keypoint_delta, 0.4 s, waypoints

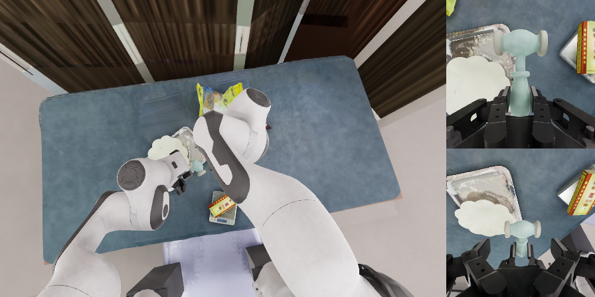R -62 812 158, -46 84 -29, 53 0 -85, 85. L -154 868 97, 16 98 10, 53 0 -85, 27. Camera 1009, 0 97 23, 100 0 0

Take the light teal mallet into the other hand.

R490538496494495513494502503 L500500500486501523514501477
